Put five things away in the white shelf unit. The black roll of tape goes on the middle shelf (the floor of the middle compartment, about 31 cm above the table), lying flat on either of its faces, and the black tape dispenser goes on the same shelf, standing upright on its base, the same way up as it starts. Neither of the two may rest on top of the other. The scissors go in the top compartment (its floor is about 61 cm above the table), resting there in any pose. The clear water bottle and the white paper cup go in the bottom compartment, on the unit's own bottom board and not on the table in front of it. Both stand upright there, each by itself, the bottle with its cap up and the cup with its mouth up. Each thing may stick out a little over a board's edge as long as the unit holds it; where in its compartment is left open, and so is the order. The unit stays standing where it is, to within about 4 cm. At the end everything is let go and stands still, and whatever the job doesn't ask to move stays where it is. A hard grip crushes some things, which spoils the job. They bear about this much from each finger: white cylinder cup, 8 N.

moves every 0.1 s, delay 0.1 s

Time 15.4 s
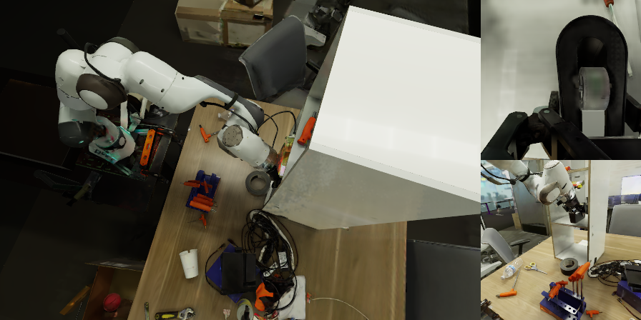C572 R550726304564575482475498403058e412640359

R514516494e516519504
R513516494e516519504
R512514494
R512511496
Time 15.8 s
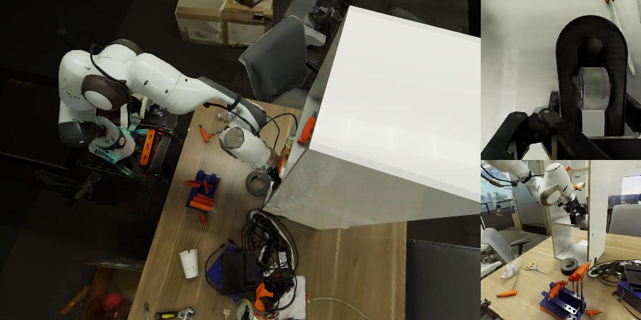C572 R550729303564575482473500404058e414642359

R512509498
R511507498
R511507498
R509507497
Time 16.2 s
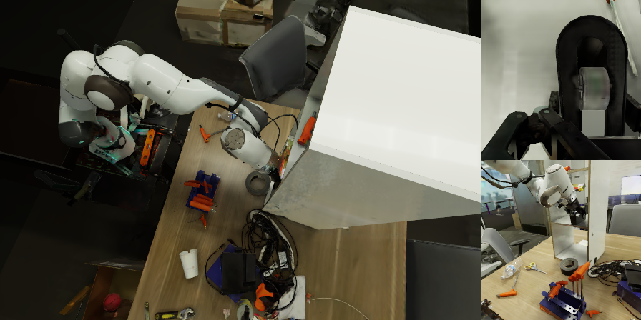C572 R551730303564574482473500404058e415643360

R507506498
R504503498
R501502499
R499502499
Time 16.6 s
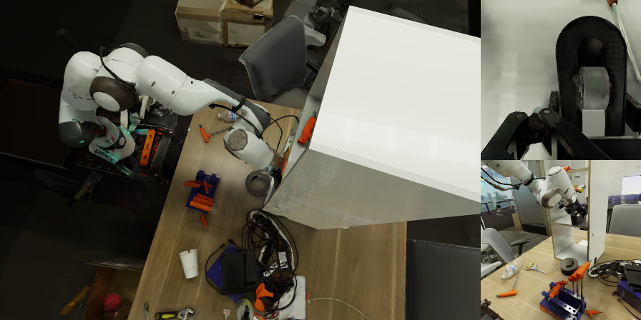C572 R554731302565574481473499404058e417646360

R498502499
R498502499
R498502499
R498502499
R498502499
R498502499
R498502499
R498502499
R498502499500500500517
R498502499500500500517
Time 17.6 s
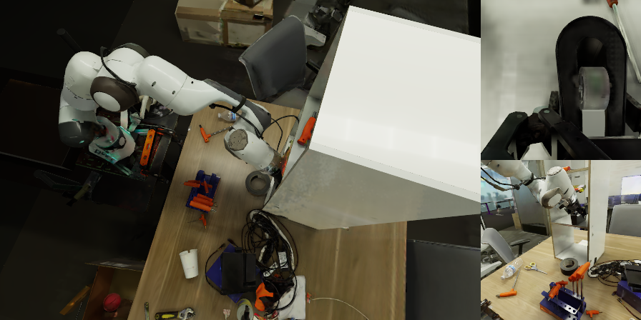C572 R554731302565574481473499404058e417646360

R498502499500500500517
R498501500500500500512
R499501501
R499501503
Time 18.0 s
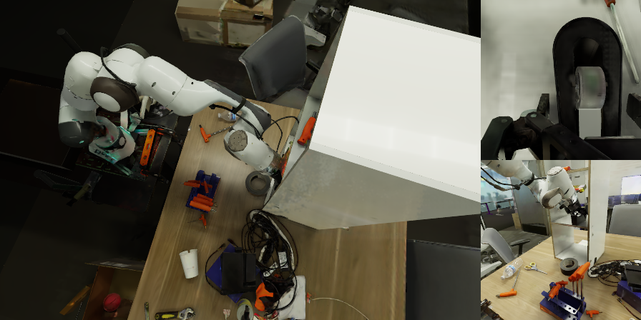C572 R554731301565574481473499404075e417646360

R499501503
R499501503
R499501502
R499500502
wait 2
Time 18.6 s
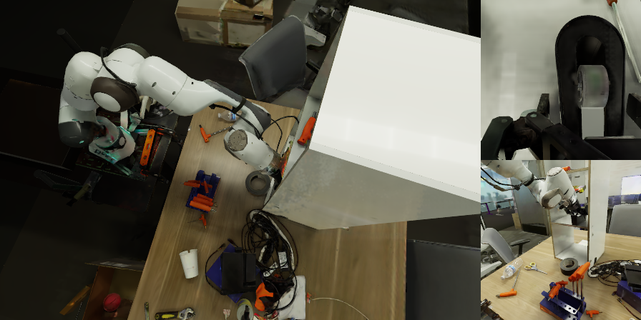C572 R554732302565574481473499404075e417646360

R490488503
R480478505
R465461510
R452448516
